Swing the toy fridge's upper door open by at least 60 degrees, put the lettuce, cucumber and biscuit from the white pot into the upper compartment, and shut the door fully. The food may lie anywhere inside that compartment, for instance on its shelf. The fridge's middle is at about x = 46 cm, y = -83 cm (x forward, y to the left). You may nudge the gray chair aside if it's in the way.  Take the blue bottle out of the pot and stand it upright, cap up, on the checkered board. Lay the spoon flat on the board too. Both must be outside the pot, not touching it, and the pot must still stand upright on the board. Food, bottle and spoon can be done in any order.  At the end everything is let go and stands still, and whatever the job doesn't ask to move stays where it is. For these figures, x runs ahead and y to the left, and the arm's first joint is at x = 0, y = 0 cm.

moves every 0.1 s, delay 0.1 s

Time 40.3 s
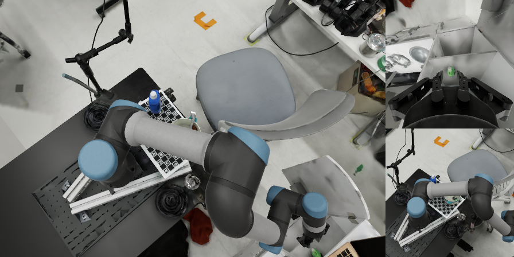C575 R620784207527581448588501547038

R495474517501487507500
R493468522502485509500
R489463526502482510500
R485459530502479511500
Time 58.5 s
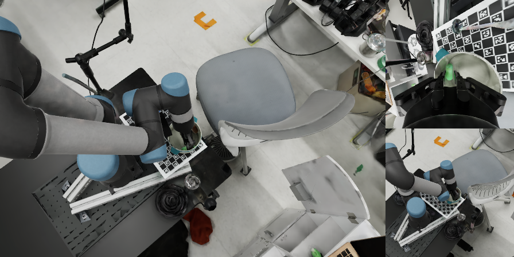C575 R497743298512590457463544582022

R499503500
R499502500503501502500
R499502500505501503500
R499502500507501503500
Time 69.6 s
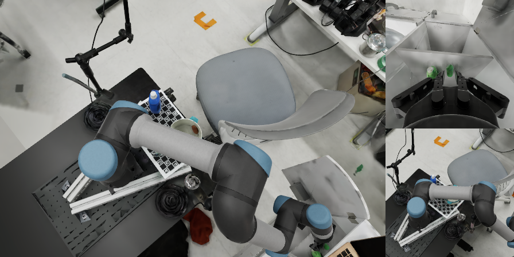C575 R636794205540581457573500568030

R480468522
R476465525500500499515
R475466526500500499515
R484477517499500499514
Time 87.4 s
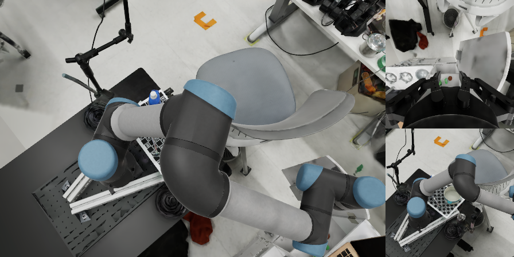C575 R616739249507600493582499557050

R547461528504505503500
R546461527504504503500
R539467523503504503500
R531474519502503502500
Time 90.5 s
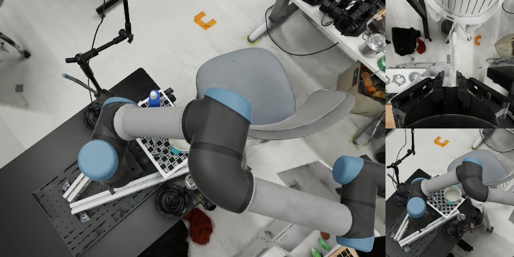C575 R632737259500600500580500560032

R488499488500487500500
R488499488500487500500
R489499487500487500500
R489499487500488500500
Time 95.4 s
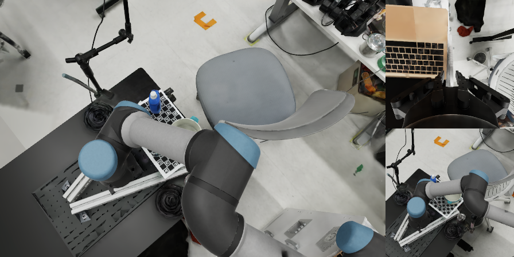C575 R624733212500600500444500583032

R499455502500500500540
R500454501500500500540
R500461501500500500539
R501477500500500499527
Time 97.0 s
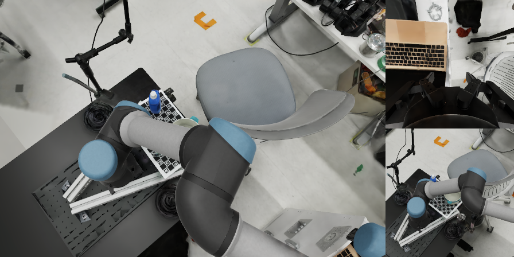C575 R623714213500600500444500583085

hold
hold
hold
hold
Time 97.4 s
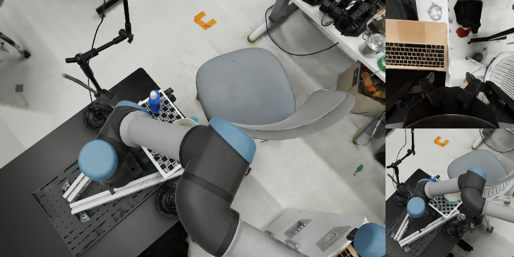C575 R623714213500600500444500583085

done
